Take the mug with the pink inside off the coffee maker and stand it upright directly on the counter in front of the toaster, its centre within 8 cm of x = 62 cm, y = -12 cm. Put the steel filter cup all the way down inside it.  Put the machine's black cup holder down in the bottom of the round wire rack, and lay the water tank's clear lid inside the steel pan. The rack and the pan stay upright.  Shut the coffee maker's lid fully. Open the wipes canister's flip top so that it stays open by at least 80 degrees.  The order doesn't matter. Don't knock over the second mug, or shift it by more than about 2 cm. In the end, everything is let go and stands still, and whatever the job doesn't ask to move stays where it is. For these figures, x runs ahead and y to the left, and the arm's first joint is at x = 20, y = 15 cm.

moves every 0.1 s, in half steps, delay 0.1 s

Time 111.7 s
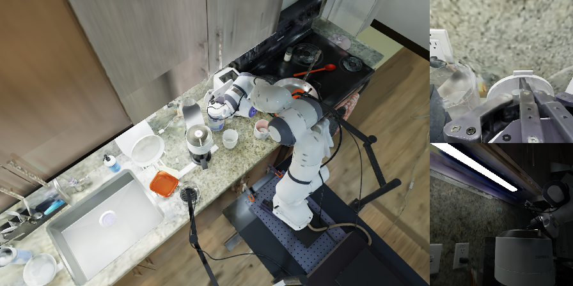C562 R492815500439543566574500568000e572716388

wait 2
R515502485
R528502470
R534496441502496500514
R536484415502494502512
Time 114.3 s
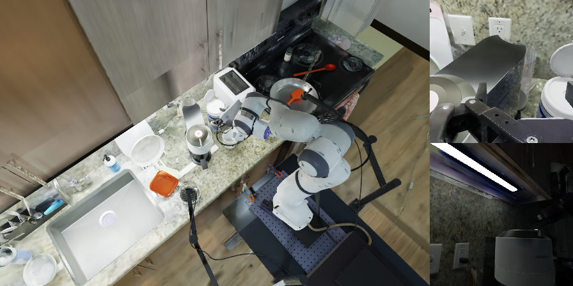C562 R496803455430544557564501577088e591705353

R514488467
R518492477
R521494484
R519496491
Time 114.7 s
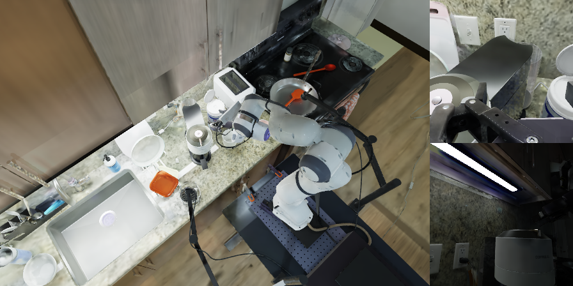C562 R495802451430544556563502577088e591705349

R517498491
R513496491
R508496493
R502494496
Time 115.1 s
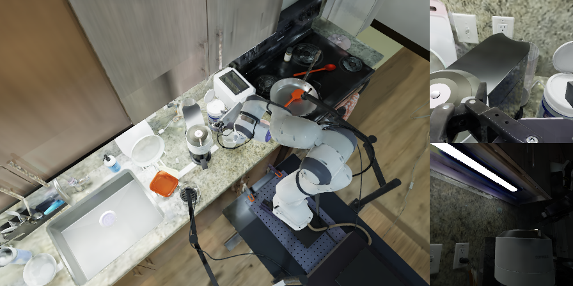C562 R497802450431544557564500577088e592705347

R498496498
R496498500
R496500502
R496502502
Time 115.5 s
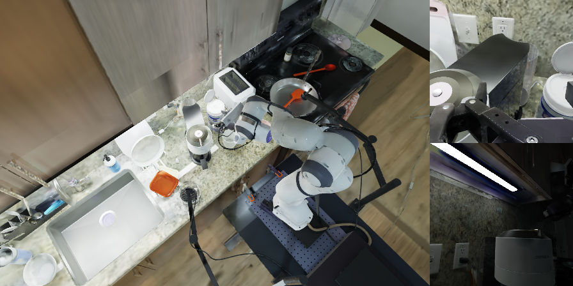C562 R498801450430543557563500577088e592705345

R496502502
R498502502
R498502502
R498504502
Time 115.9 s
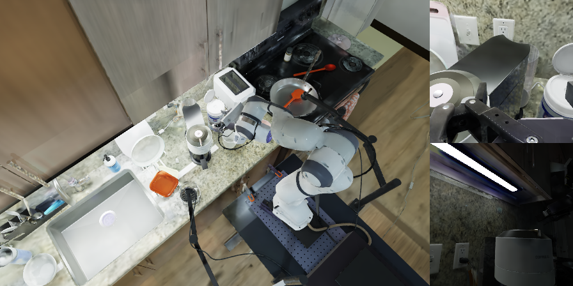C562 R497801450430543557563500577088e592705345

R498504502
R498504502
R498504502
R498504502
R498502502
R500500504
R500500504
hold
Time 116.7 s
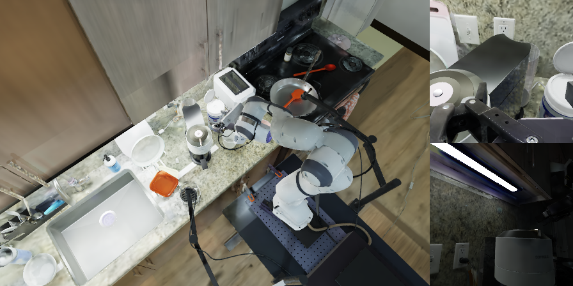C562 R497802450430543557563500577088e592705346

hold
hold
hold
hold
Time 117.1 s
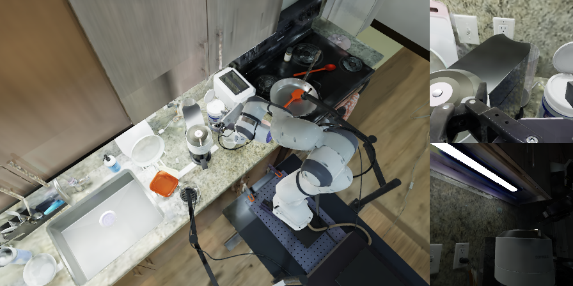C562 R497802450430543557563500577088e592705346

done
